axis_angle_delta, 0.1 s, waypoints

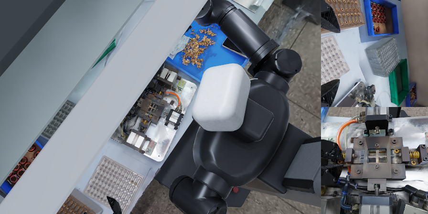R 353 -79 108, -31 -6 -95, 94 12 -32, 9. L 271 454 249, 76 -30 -58, -36 -93 1, 92. Camera 137 210 1288, 13 -19 -97, -83 -55 0

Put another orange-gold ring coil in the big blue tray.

right position: 0.1 0.2 1.8; rotation: 0.42 0.06 0.91 0.2; gripper: 0.0
